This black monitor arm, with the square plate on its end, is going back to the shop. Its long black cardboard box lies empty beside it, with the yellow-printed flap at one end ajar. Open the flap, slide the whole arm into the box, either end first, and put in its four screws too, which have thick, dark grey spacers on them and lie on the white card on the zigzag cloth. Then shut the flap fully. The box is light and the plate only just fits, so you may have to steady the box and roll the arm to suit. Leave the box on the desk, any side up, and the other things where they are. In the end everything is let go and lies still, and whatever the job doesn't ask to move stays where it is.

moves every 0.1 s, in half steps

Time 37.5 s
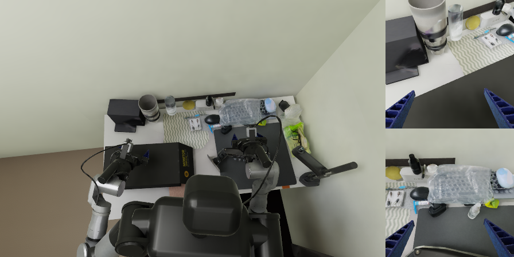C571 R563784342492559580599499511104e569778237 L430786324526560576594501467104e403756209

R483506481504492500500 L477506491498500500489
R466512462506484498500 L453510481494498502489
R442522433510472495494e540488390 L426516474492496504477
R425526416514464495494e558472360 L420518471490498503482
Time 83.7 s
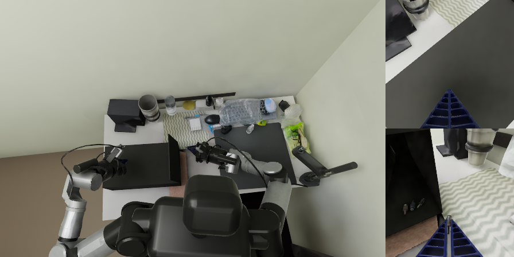C571 R487829332412535533535500594007e583752279 L418789308535581546579501438000e387734214

R453526411507468514494 L631472513496548506500
R451530423505474512494 L631468513494556506500
R447526455502486506494 L621464515494560508500
R445522481 L613462514497564510500
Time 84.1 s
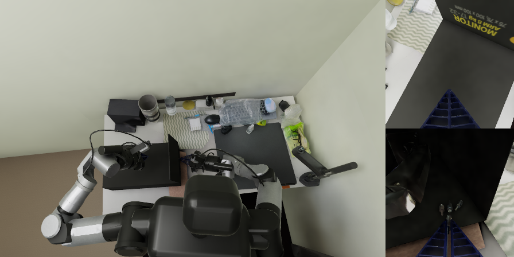C571 R475834318406527520520500598007e573758278 L445782310547585526547501412000e382727238

R448516495 L601464514497562510500
R452514499 L593464515497560510500
R476510503 L571470514498546508500
R494504498 L557476513500534506500
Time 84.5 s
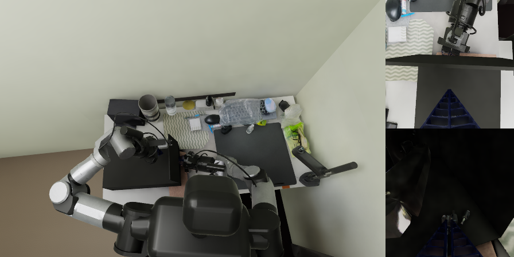C571 R468836319406527520521500598007e566761277 L462776313547588506511501401000e386722263

R498502494 L528488506500518502500
R498502494 L506496504
R498502494
R498502494
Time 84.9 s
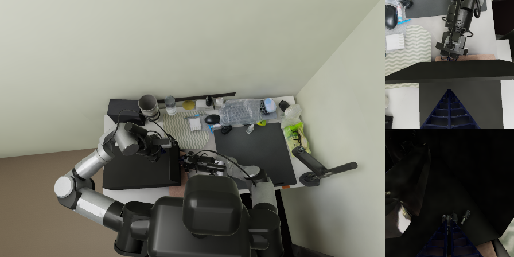C571 R468836318406527520521499598007e566761277 L465775313547588503506501400000e388723268

R498502494
R498502496
R500502496
R500502496
R500500496
R500500496
R500502496
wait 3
R500500498500498500515
R500500498500498500515
R516494497500500500512
R532488496
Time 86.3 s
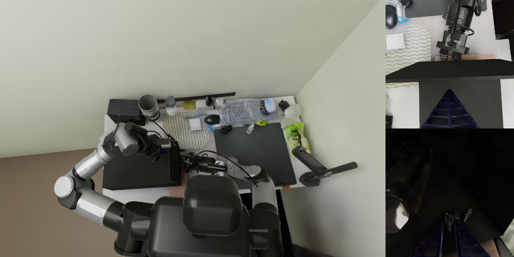C571 R470836317406527519519500598020e569760277 L464775313547588503506501400000e388723268

R570478500
R601468506
R620466505
R622464499502500500500
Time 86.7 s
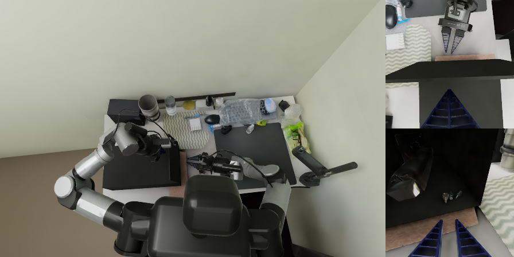C571 R491831315406528519520500598021e586753276 L464775313547588503506501400000e388723268

R626468497502498496500
R626472497500498494500e581452475
R626474495500498494500e574454470
R628474497500500494500
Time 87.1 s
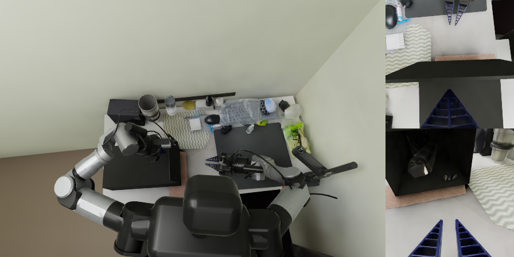C571 R517826312407532516517500599021e602743272 L464775313547588503506501400000e388723268

R626476493500498492500
R624476493502498492500
R594480499502498494500
R570488504500500494500
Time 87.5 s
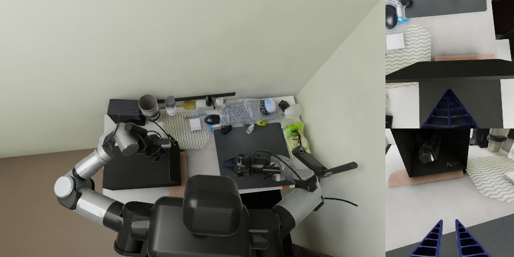C571 R539823309408537513514500599021e610735268 L464775313547588503506501400000e388723268

R535490510e515496483
R517494513e509504485
R505492516
R507494514
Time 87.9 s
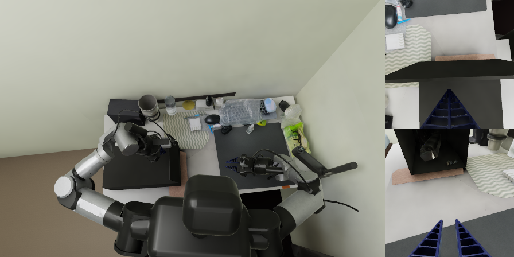C571 R542823308408538512514501599021e612735266 L464775313547588503506501400000e388723268

R505494512
R505494514
R503496510
R500498506
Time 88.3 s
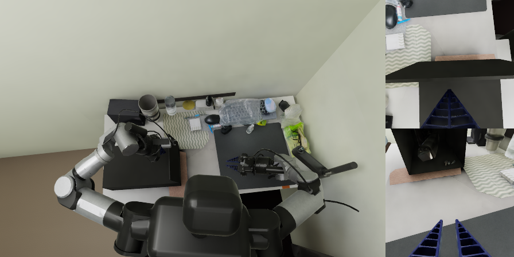C571 R542822310408538513515500599021e612735266 L464775313547588503506501400000e388723268

hold
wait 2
L530494502498500504500
L558488505498500508500
L586494505501502520500
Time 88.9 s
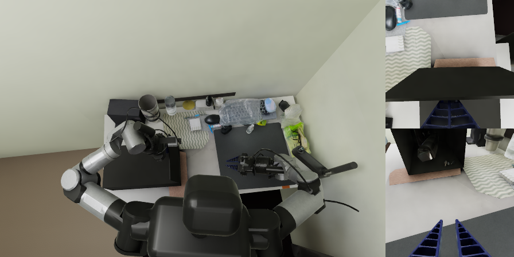C571 R542822310408538514515500599021e612735266 L472774314542591503507500400000e395725277

L596506504500502532500
L602522502498504536500
L595536507498504538500
L580558503498502540500e644472572
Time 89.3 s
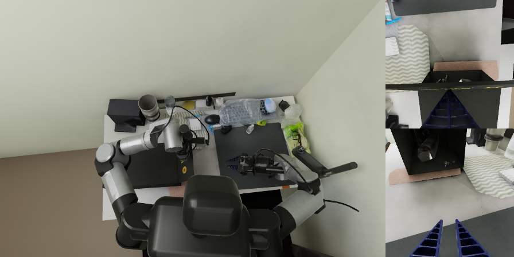C571 R542822310408538514515500599021e612735266 L492780315517599501506500400000e423727298

L568572504498500542500e639470550
L544586505498502538500
L528594504498500534500
L500600502498498530500
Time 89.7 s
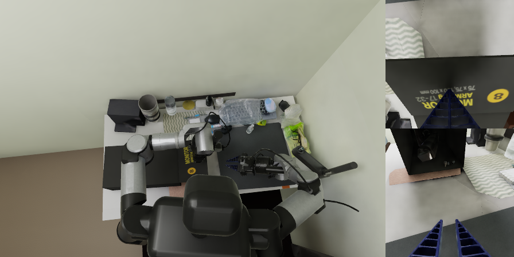C571 R542822310408538514515500599021e612735266 L501798315491600499506500400000e447727304

L484600499499500526500e556516495
L462592498499500522500e528510496
L448576501499500520500
L442556497499500518500
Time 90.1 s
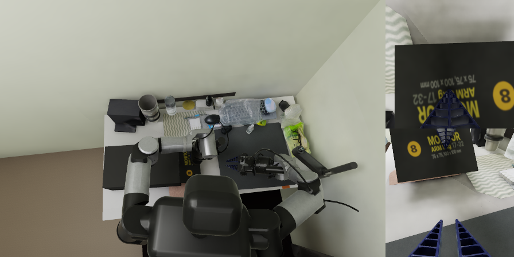C571 R542822310408538514515500599021e612735266 L494814315477597499506500400000e453730303

L442542493499500514500
L448524497501500510500
L454514497501500510500e484488505
L464508496500500508500e490480507
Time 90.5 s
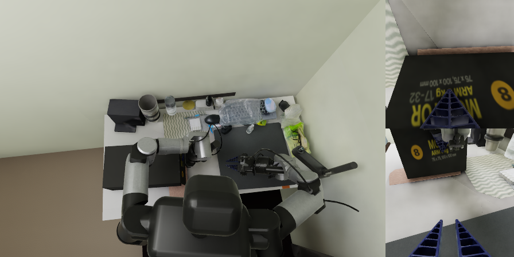C571 R542822310408538514515500599021e612735266 L483820314468595498506500400000e450732302

L468502502
L484500501
L494500500
L502500500
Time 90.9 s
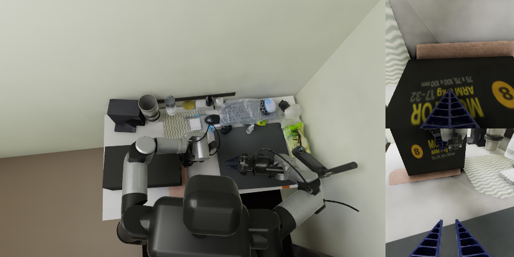C571 R542822310408538514515500599021e612735266 L480820314467594498506500400000e448730303

L510500501
L516500501
L518500501e528488502
L512500501e520486503
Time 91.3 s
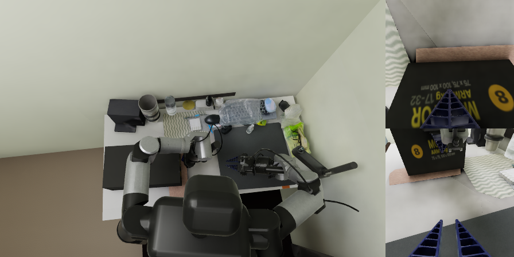C571 R542822310408538514515500599021e612735266 L483821314467594497506500400000e452730303

L504498506
hold
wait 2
L506476502
L512452501
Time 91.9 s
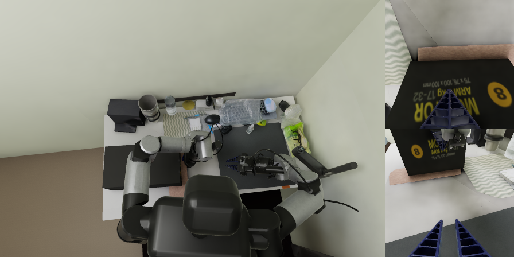C571 R542822310408538514515500599021e612735266 L484817314466594498506500400000e451727304

L516420503502500492514
L514400503501500484509
L504412504502502472517
L496434502504502462512e395444494
